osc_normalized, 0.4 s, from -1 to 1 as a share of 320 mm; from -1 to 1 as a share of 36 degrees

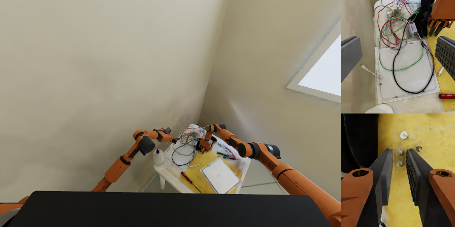R 554 -268 17, 0 0 -100, -70 -71 0, 15. L 519 -15 300, 49 -50 -71, -71 -70 0, 73. Base. Camera 56 -2 964, 72 1 -70, 1 -100 -1

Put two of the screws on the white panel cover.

[0.003, 0.000, 0.000, 0.003, -0.001, -0.003, 0.98, 0.000, 0.000, 0.000, 0.000, 0.000, 0.000, -1.00, 0.000, 0.000, 0.000]
